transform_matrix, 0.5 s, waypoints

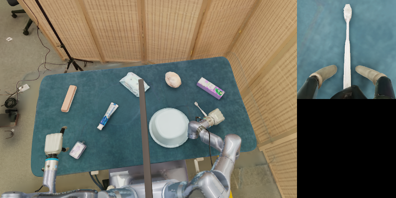R 421 -416 24, 29 20 -94, 48 -87 -3, 34, tips 6 96 119, -5 125 145, -13 81 90, -30 76 87, -48 78 84. L 324 427 170, 41 -30 -86, 90 -2 44, 100, tips 8 64 140, 21 153 141, 29 76 97, 41 77 77, 57 76 69. Camera 19 -9 1231, 42 -3 -91, -9 -100 -1
right matrix: 0.827 0.484 0.287 0.421 0.444 -0.874 0.196 -0.416 0.345 -0.035 -0.938 0.024; gripper: 0.034; thumb: 0.006 0.096 0.119; index: -0.005 0.125 0.145; middle: -0.013 0.081 0.090; ring: -0.030 0.076 0.087; little: -0.048 0.078 0.084
left matrix: 0.153 0.899 0.410 0.324 0.953 -0.024 -0.302 0.427 -0.261 0.437 -0.860 0.170; gripper: 0.100; thumb: 0.008 0.064 0.140; index: 0.021 0.153 0.141; middle: 0.029 0.076 0.097; ring: 0.041 0.077 0.077; little: 0.057 0.076 0.069

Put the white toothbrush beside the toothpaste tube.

right matrix: 0.827 0.484 0.285 0.421 0.444 -0.874 0.197 -0.417 0.345 -0.036 -0.938 0.007; gripper: 0.031; index: -0.005 0.124 0.145
